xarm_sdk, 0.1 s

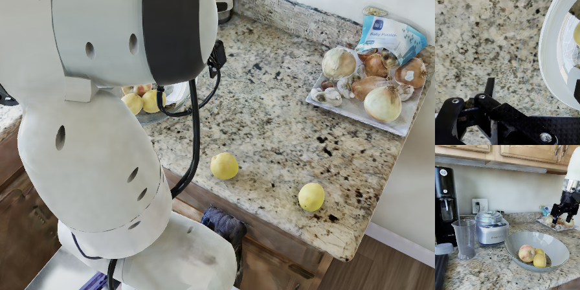R 460 203 187, 11 -2 -99, 5 100 -1, 88. Camera -168 -206 846, 54 31 -78, 49 -87 0
arm.set_servo_cartesian([460.0, 203.1, 187.4, -179.4, 6.2, 177.1])
arm.set_gripper_position(850)

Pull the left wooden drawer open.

arm.set_servo_cartesian([426.4, 231.3, 182.4, -174.9, 10.8, 183.2])
